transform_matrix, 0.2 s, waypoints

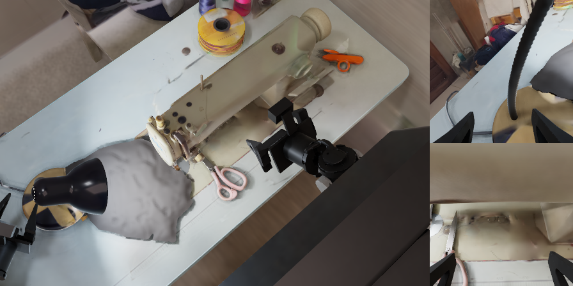R 368 -242 150, 80 0 -60, -1 -100 -1, 89. L 593 243 88, 63 -75 -21, -77 -56 -32, 55. Camera 165 70 982, 28 -24 -93, -64 -77 0
right matrix: 0.599 -0.010 0.801 0.368 -0.010 -1.000 -0.005 -0.242 0.801 -0.005 -0.599 0.150; gripper: 0.089
left matrix: -0.124 -0.768 0.628 0.593 -0.357 -0.556 -0.750 0.243 0.926 -0.318 -0.206 0.088; gripper: 0.055

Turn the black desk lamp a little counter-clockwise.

left matrix: -0.109 -0.779 0.618 0.589 -0.353 -0.551 -0.756 0.241 0.929 -0.301 -0.215 0.084
